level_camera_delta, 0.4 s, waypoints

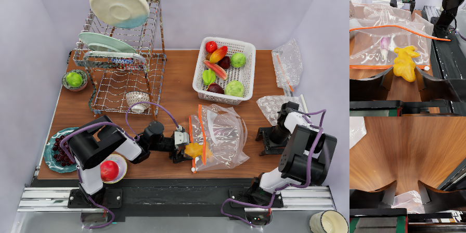R 374 933 380, 3 100 -1, 4 -1 -100, 64. L 69 909 355, 96 29 4, 4 -1 -100, 60. Camera 954, 1 87 49, 100 -1 0

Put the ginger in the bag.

R500500500500500500499 L534508506501497495460
